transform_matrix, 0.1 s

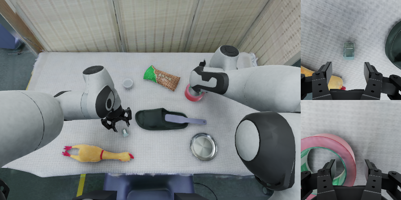R 613 -299 36, 1 0 -100, 7 -100 1, 44. L 381 122 83, -34 -18 -92, 47 -88 0, 50. Camera 194 -10 832, 40 0 -92, 3 -100 1
right matrix: 0.998 0.070 0.008 0.613 0.070 -0.998 -0.005 -0.299 0.008 0.005 -1.000 0.036; gripper: 0.044
left matrix: 0.817 0.466 -0.339 0.381 0.430 -0.885 -0.178 0.122 -0.383 0.000 -0.924 0.083; gripper: 0.050

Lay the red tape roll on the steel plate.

right matrix: 0.997 0.070 0.009 0.612 0.070 -0.998 -0.005 -0.299 0.008 0.006 -1.000 0.040
left matrix: 0.818 0.466 -0.339 0.381 0.430 -0.885 -0.178 0.122 -0.383 0.000 -0.924 0.083
